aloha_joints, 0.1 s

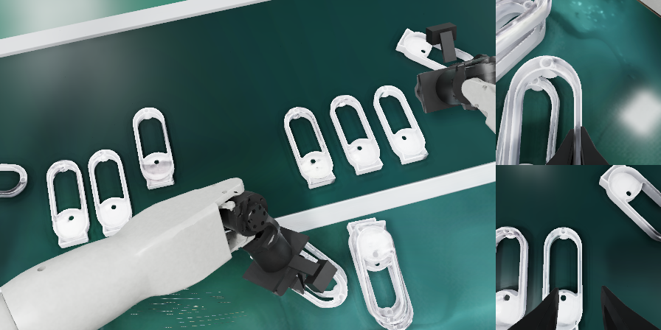R joints -39 -69 59 89 -92 -38 -23, 641 -462 122, 53 0 -85, 1 -100 1, 36. L joints 54 23 -89 -93 4 13 68, 366 -141 68, -42 -36 -83, -66 75 1, 5. Camera 166 -3 1008, 42 -11 -90, -25 -97 0
[0.939, 0.396, -1.551, -1.615, 0.064, 0.230, 1.183, 0.06, -0.678, -1.198, 1.031, 1.558, -1.613, -0.657, -0.396, 0.39]

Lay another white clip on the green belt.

[0.965, 0.421, -1.526, -1.677, 0.081, 0.270, 1.200, 0.00, -0.678, -1.198, 1.031, 1.558, -1.614, -0.657, -0.396, 0.40]
